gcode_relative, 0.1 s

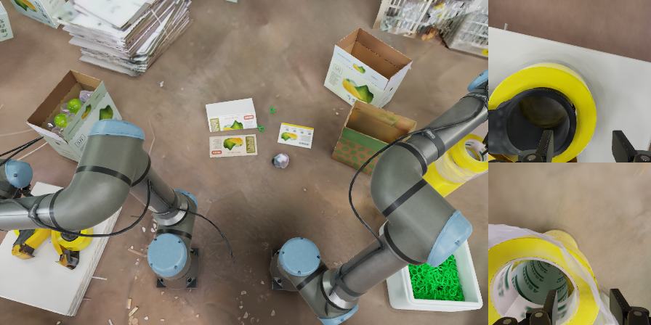R 292 -813 315, 1 0 -100, -74 -67 -1, 51. L 176 710 162, 0 0 -100, 100 -1 0, 54. Camera -231 -43 1269, 46 1 -89, 1 -100 -1

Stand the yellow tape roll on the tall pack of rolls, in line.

T1 G91 G1 X-0.5 Y-0.1 Z-4.9 A0.0 B0.0 C0.0 S51.6
T2 G91 G1 X0.0 Y0.0 Z0.0 A0.0 B0.0 C0.0 S53.7
